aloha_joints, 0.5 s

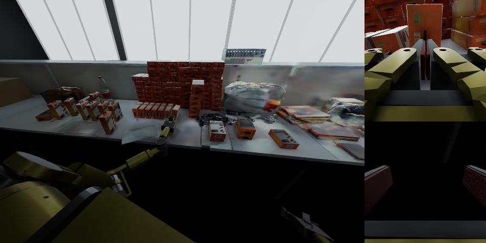R joints -102 90 -104 101 -19 -44 -158, 560 -431 -223, 74 -2 -67, -2 -100 0, 83. L joints -109 -85 117 -74 72 40 -78, 793 459 77, 96 28 -6, 26 -95 -16, 1. Torso joints 54. Base. Head 25 33. Camera 50 25 587, 76 36 -55, 42 -91 -1
[-1.906, -1.479, 2.042, -1.296, 1.257, 0.704, -1.354, 0.01, -1.779, 1.571, -1.820, 1.769, -0.337, -0.770, -2.753, 1.00, 0.054, 0.000, 0.000, 0.000, 0.437, 0.574]

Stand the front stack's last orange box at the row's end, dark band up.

[-1.963, -1.510, 1.992, -1.165, 1.357, 0.660, -1.603, 0.00, -1.779, 1.571, -1.820, 1.769, -0.337, -0.770, -2.753, 1.00, 0.054, 0.000, 0.000, 0.000, 0.435, 0.574]
